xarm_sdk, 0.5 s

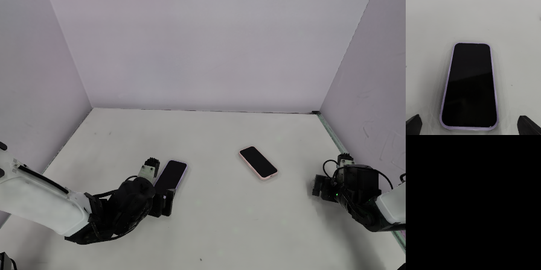R 337 -422 21, 78 -23 -58, 26 97 -4, 95. L 281 138 52, 82 -25 -52, -27 -96 4, 95. Camera -91 4 594, 76 0 -66, 2 -100 1
right.set_servo_cartesian([336.6, -421.5, 21.3, -176.4, 54.3, 167.9])
right.set_gripper_position(850)
left.set_servo_cartesian([281.0, 138.0, 52.2, 175.6, -58.5, -11.8])
left.set_gripper_position(850)

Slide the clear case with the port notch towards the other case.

left.set_servo_cartesian([296.5, 130.8, 27.9, 178.7, -55.6, -16.9])
